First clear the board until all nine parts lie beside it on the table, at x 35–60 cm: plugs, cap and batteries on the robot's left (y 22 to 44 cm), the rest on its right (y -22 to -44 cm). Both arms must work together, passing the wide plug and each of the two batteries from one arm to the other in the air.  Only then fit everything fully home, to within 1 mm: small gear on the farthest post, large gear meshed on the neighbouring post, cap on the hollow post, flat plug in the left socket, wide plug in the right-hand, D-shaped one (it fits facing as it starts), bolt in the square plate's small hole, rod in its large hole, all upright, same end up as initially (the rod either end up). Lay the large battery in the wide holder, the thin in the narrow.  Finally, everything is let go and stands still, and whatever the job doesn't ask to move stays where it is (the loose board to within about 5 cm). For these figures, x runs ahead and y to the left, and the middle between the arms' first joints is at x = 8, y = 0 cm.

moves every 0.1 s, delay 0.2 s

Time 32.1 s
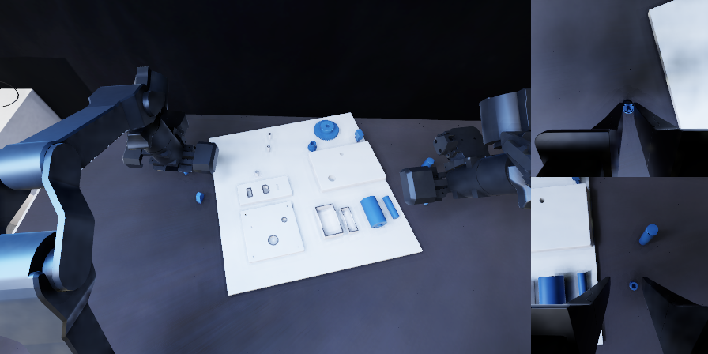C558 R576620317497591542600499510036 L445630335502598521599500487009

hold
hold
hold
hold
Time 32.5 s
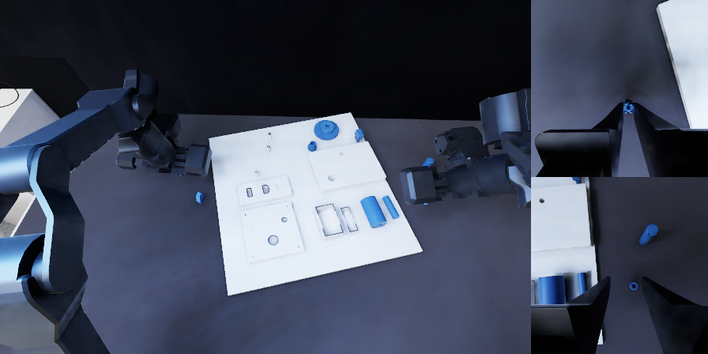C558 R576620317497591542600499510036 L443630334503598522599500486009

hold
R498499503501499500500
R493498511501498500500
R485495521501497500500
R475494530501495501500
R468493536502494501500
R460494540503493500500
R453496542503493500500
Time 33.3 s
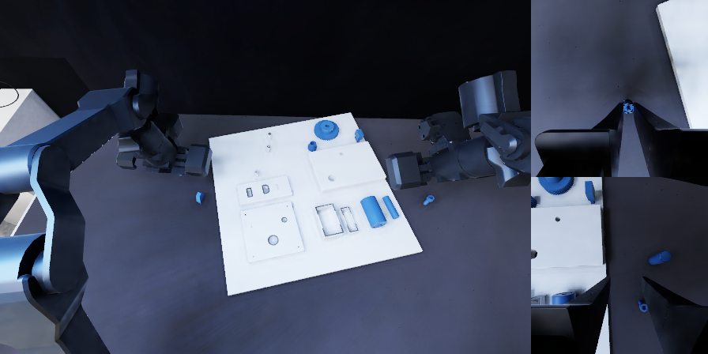C558 R569619327494590543599499515036 L443630334503598522599500486009

R448499540502492501500
R445501536502492501500
R443504531503492501500
R445506525502493501500
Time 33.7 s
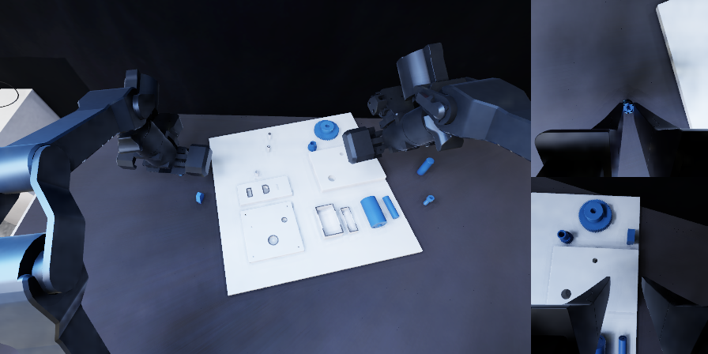C558 R550618343489588545597499525036 L443630334503598522599500486009

R450507519502494501500
R457507514501495501500
R468506509501496501500
R481503504
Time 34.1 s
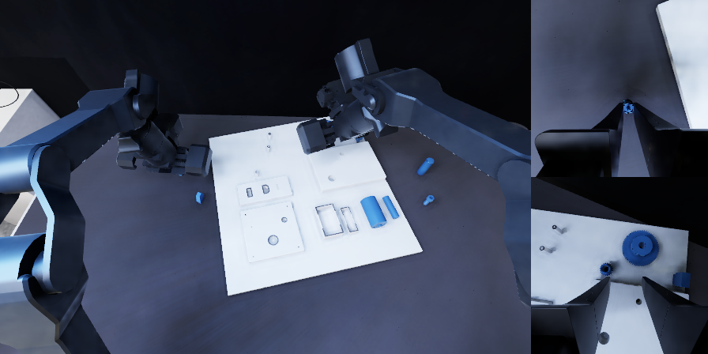C558 R529621352483587546594500535036 L443630334503598522599500486009

R492501502
hold
hold
hold
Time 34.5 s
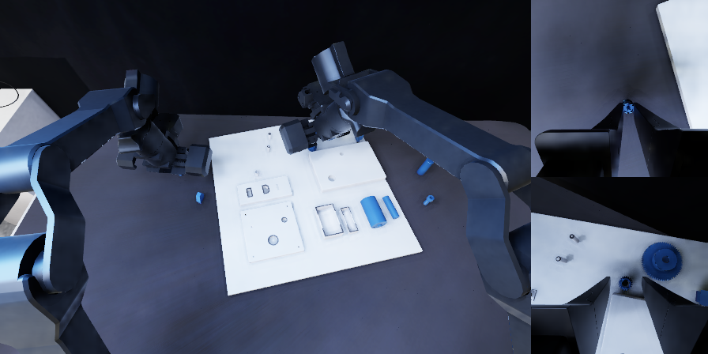C558 R522623354481587546593500537036 L443630334503598521599500486009

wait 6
R500502500 L501503500
R500505500 L501505500
R501506500 L501507499
R500505500 L500506499
R500506499 L500506500
R500505500 L500505500
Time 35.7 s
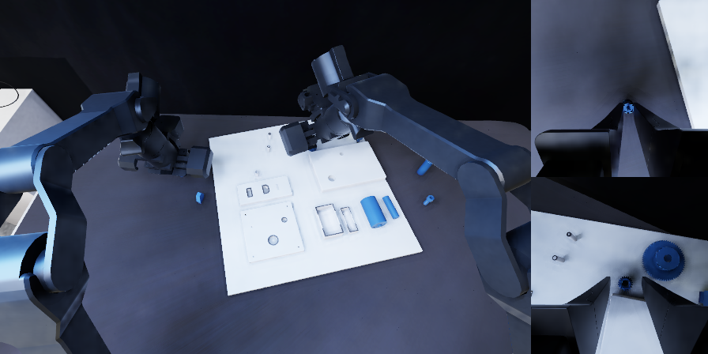C558 R522625354482587546593500537036 L444632334503598522599500486009

R501504500 L500504500
R500503500 L500502499
R500503500
R500505499
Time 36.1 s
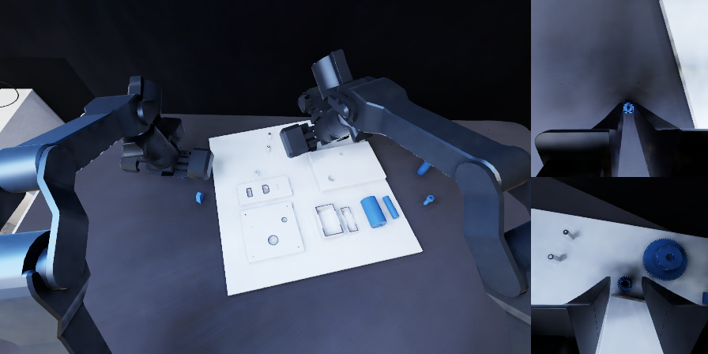C558 R522626354482587546593500537036 L444633334503598522599500486009

R499505499
R500506500
R500506500
R500505500
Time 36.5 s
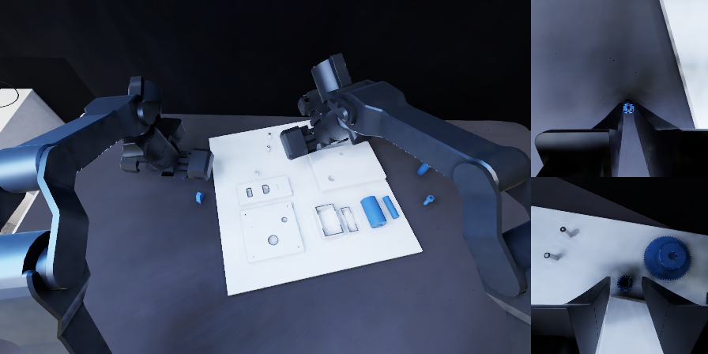C558 R522628354482587546593500537036 L444633334503598521599500486009

R500503500
hold
hold
hold
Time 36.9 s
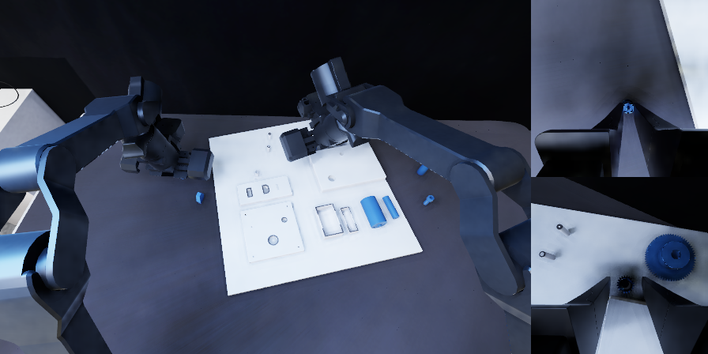C558 R522630354482587546593500537036 L444633334503598521599500486009

hold
R501500500500500499473 L500500500500499500523
R501500500500500499472 L500501500500500501523
R500500500500500500487 L500500500500500500515
hold
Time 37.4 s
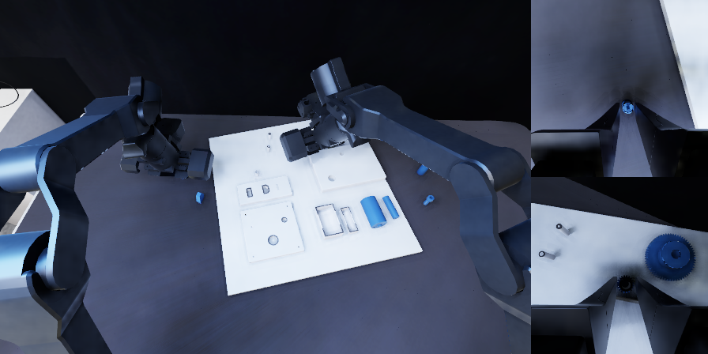C558 R522630354482587546593500537012 L444633334503598521599500486035

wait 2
R500501500500500500505
R500488500 L500484500
R500476499 L500469499
R513467494500495499500 L510465495498492500500
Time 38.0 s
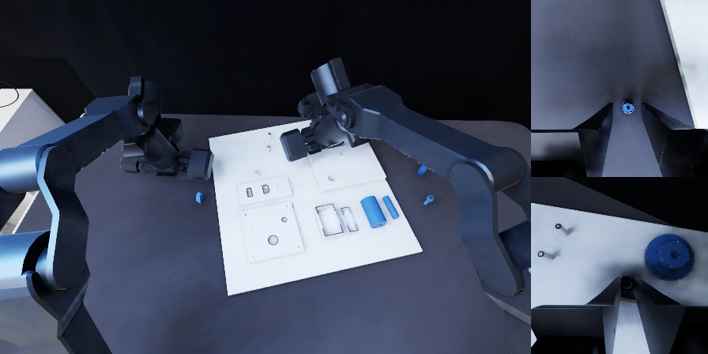C558 R522629354482587546593500537012 L444632334503598522599500486032

R526465489500490499500 L521470489496484500500
R532467486500488499500 L526472487496480499500
R533467487500489500500 L525474486496480499500
R531466485500489500500 L524474486496481499500
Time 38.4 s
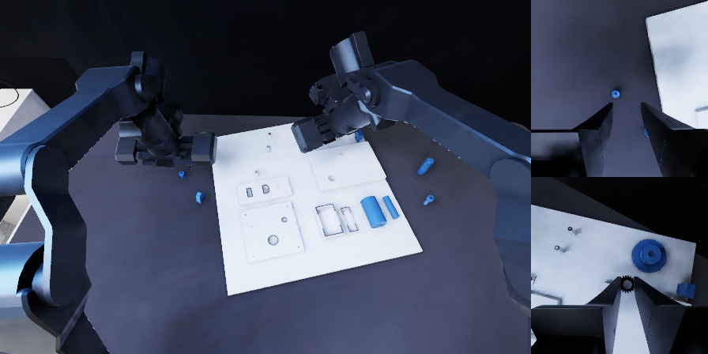C558 R529617351479587544590499544012 L449620332500598518600500500032

R531466486501488500500 L524473487496481498500
R518479492501493499500 L514483492498488499500
R506492498 L504494497499496500500
R498499499
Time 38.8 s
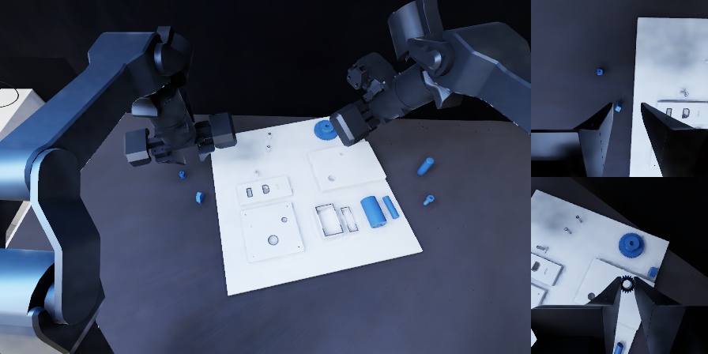C558 R541604346472587541582499557012 L459609327497599513597500525032

hold
hold
hold
hold
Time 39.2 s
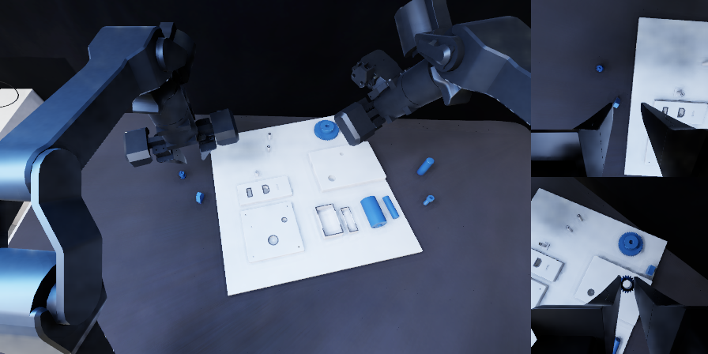C558 R541603346472587540582499558012 L459609327496599512596500527032

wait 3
R504501500
R517504500500504501500
R533508498500509500500
R547513494499513500500
R557516488499515501500
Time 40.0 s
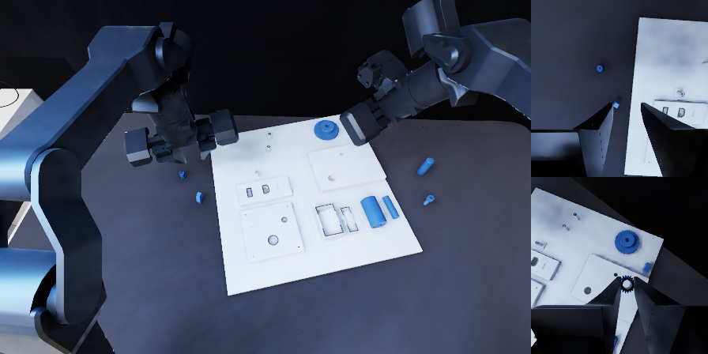C558 R546604346473587542583499555012 L459609327496599512596500527032

R563519483499517500500
R563520477500518500500
R558522472500518500500
R552521470500517501500
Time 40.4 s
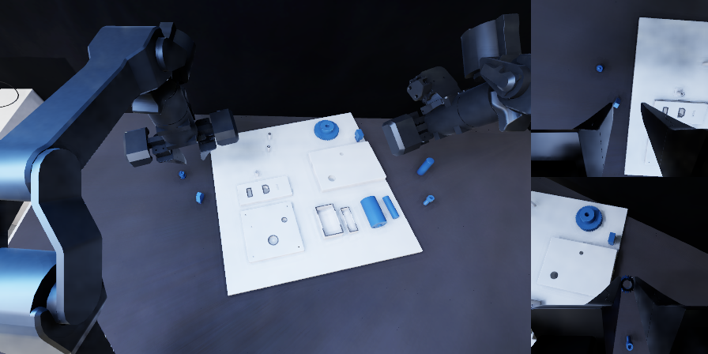C558 R569610340483587546593500536012 L459609327496599512596500527032

R544519470499514500500
R532515475499511500500
R518510484500506500500
R507505493
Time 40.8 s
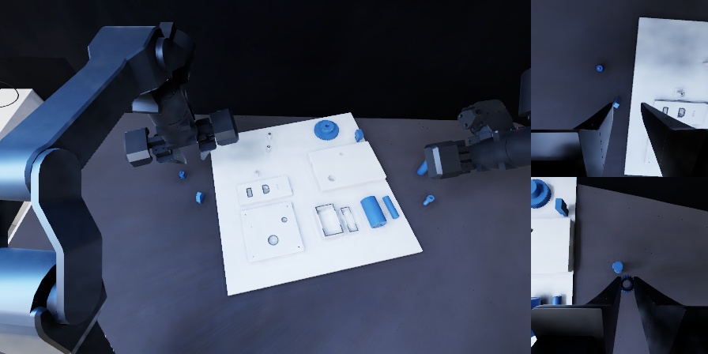C558 R588617329493587549599500515012 L459609327496599512596500527032

R501501498
hold
hold
hold
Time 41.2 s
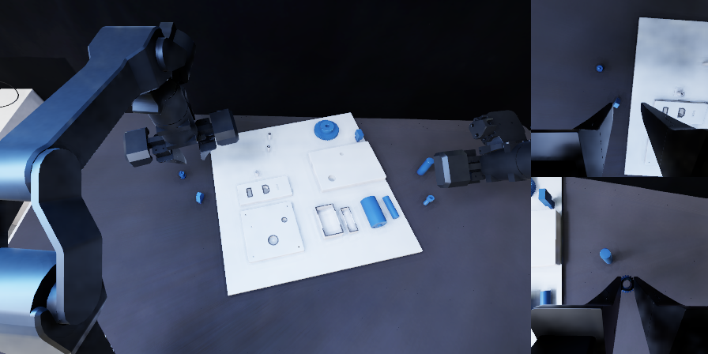C558 R591618326495587549599500511012 L459609327496599512596500527032

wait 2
R500506500
R500510500
R500511500
R500510500
R500510501
R500510501
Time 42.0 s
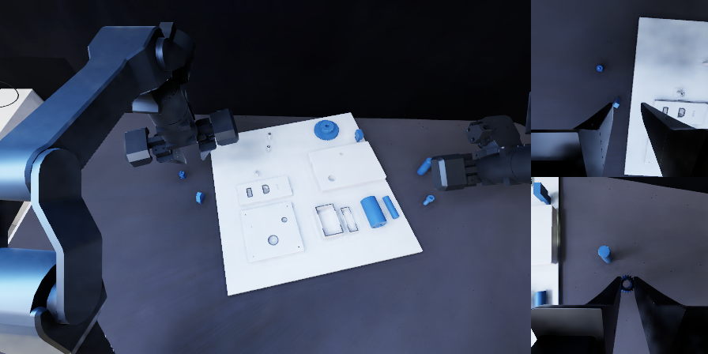C558 R591621326495587549599500511012 L459609327496599512596500527032

R500509500
R500508500
R500506500
R500507500
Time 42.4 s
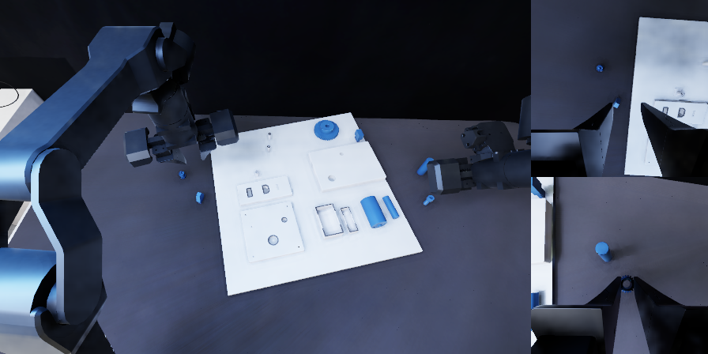C558 R591625326495587549599500511012 L459609327496599512596500527032

R500505500
R500506500
R500506500
R500504500
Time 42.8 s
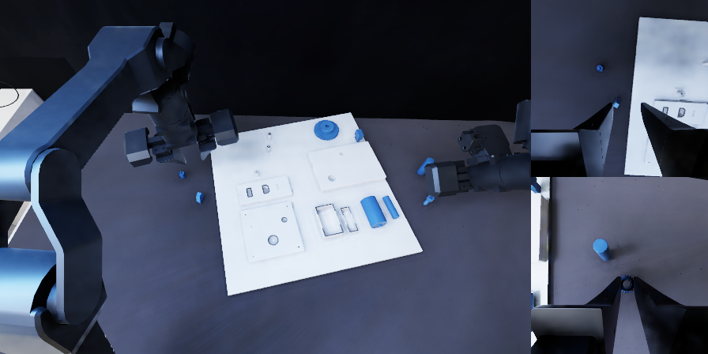C558 R591627326495587549599500511012 L459609327496599512596500527032

R500504500
R501504500
R500506499
R499505500
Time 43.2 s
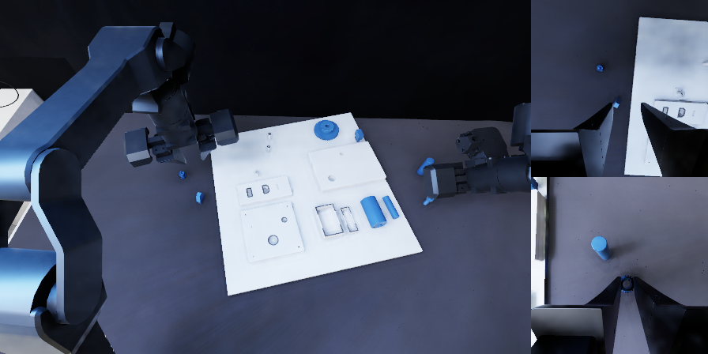C558 R591628326495587549599500511012 L459609327496599512596500527032

R499506500
R500506500
R500506500
R500504500
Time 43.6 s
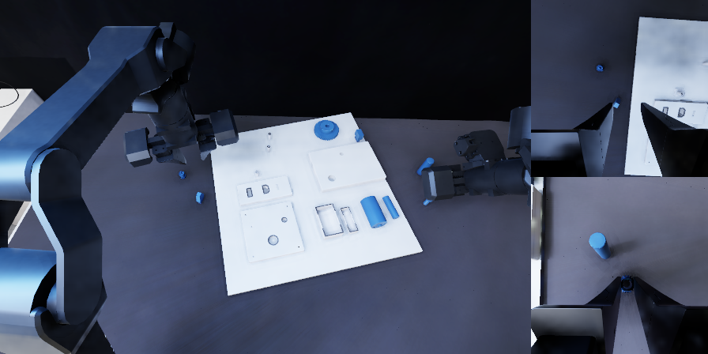C558 R591630326495587549599500511012 L459609327496599512596500527032

hold
hold
hold
hold
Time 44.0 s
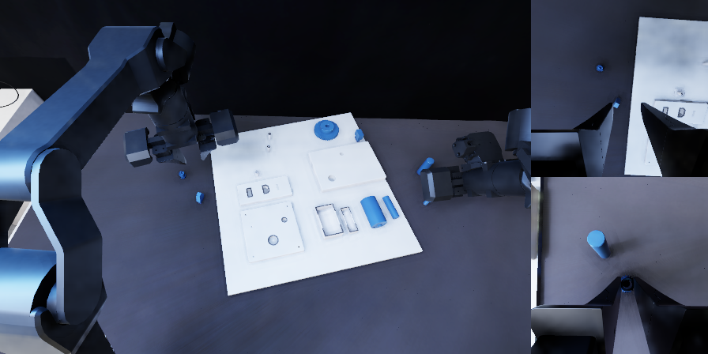C558 R591631326495587549599500511012 L459609327496599512596500527032

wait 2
R500501500499500500540
R500501499499500500540
R500500500500500500529
R500499501501500500508
hold
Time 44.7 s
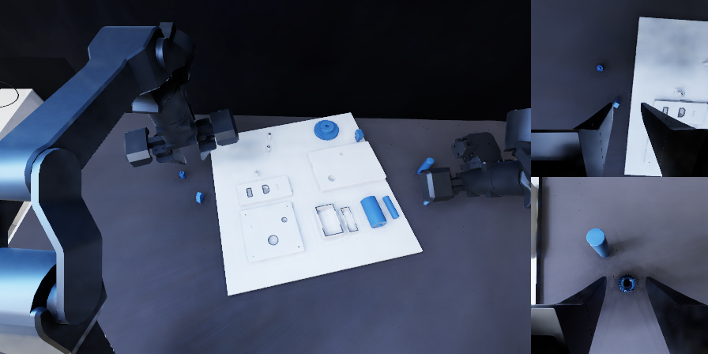C558 R591632326495587548599500511049 L459609327496599512596500527032

hold
hold
R500488499
R499476500
R491471507504507501500
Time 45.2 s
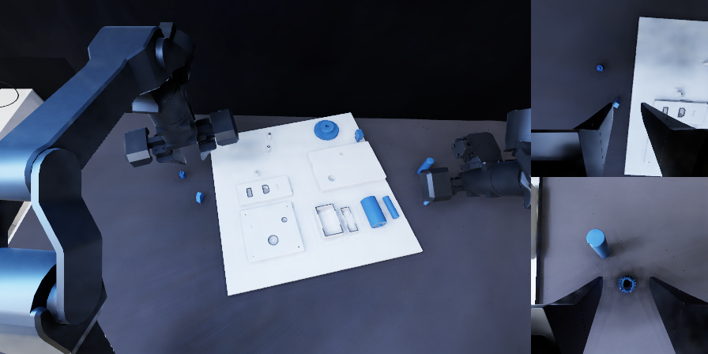C558 R591631326495587549599500511053 L459609327496599512596500527032

R483472513508514501500
R486483510506510501500
R496494503503503500500
R502501500
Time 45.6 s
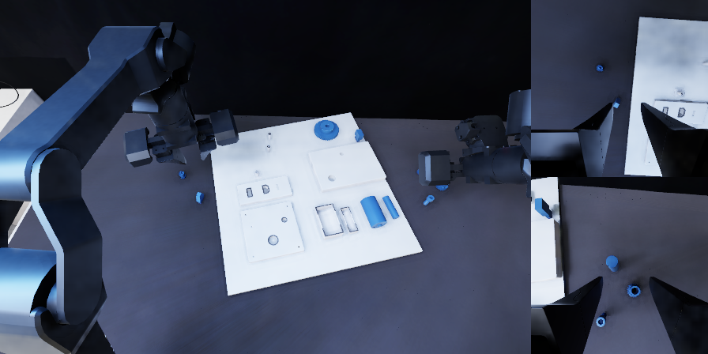C558 R587621329500584555600500500053 L459609327496599512596500527032

R500502499
hold
hold
hold
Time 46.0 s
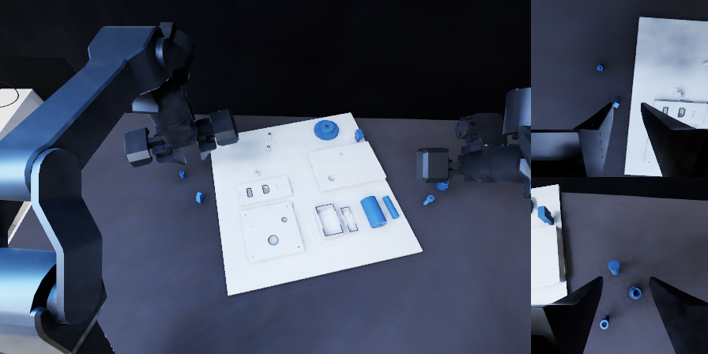C558 R587620329501583556600500499053 L459609327496599512596500527032

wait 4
R499500503
R492498511500499500500
R484496522501497500500
R476495531501495500500
R469495537502494500500
R461495541503493500500
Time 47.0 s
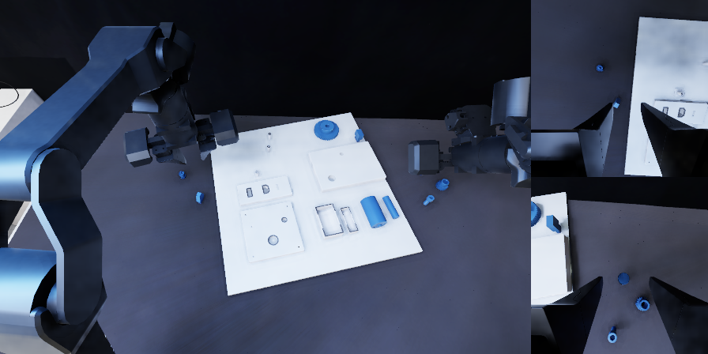C558 R583619335499583556600500502053 L459609327496599512596500527032

R454498542502492500500
R448500541502492501500
R444501538503492501500
R444503532503492500500
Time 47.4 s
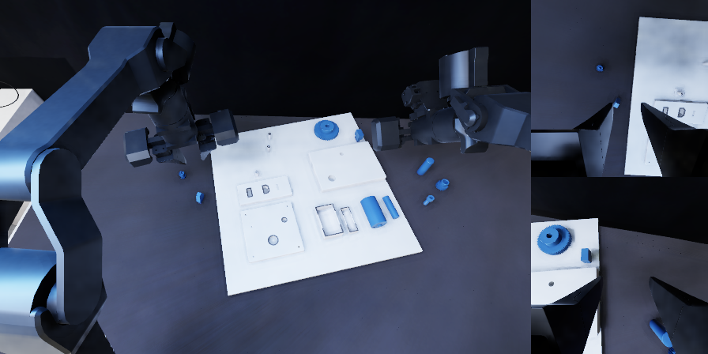C558 R566619352493581558599500513053 L459609327496599512596500527032

R445504527502492500500
R449504521502493501500
R457505515502495501500
R468506510501496501500
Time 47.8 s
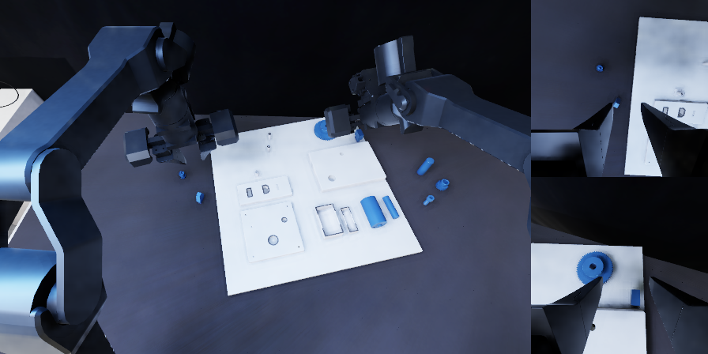C558 R544621364486579560597499524053 L459609327496599512596500527032

R481504506
R493501503
hold
hold
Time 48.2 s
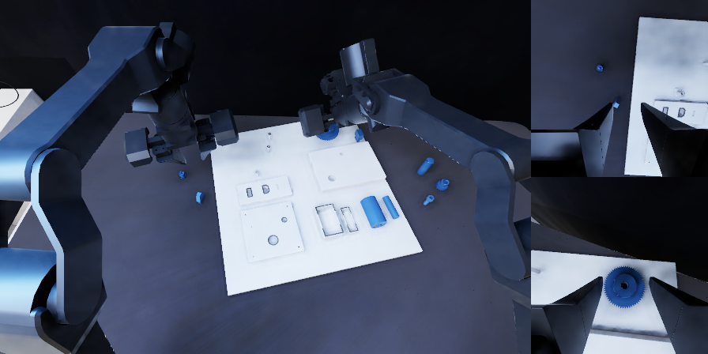C558 R532623367482578560596500528053 L459609327496599512596500527032

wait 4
R500507500
R500521500
R500525500
R500514500
